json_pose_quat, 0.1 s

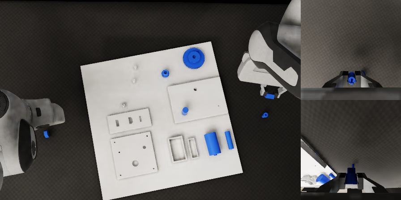R 527 -284 73, -54 12 -83, -14 -99 -5, 20. L 438 353 53, 0 2 -100, 23 -97 -2, 12. Camera 276 35 1121, 21 0 -98, 0 -100 0
{"right": {"position": [0.527, -0.284, 0.073], "rotation": [0.043, -0.955, 0.061, 0.287], "gripper": 0.020}, "left": {"position": [0.438, 0.353, 0.053], "rotation": [0.009, -0.993, -0.115, -0.001], "gripper": 0.012}}

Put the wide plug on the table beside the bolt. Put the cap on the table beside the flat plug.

{"right": {"position": [0.527, -0.306, 0.056], "rotation": [0.067, -0.889, 0.106, 0.441], "gripper": 0.009}, "left": {"position": [0.434, 0.376, 0.023], "rotation": [0.000, -0.991, -0.137, 0.000], "gripper": 0.000}}
